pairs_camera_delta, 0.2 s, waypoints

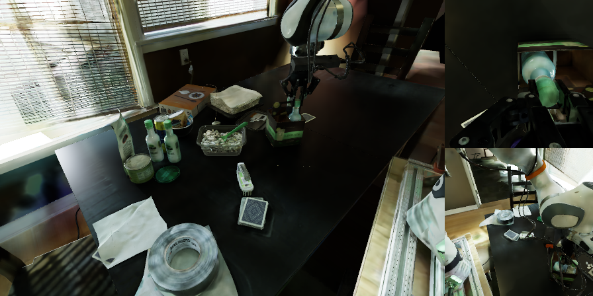R 270 -165 817, 7 82 57, -100 10 -2, 26. Camera 531, -4 -81 -59

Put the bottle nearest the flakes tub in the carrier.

position x=+0 y=+11 z=+6 rotation rx=+1.0 ry=-0.9 rz=+1.3 grip=-25
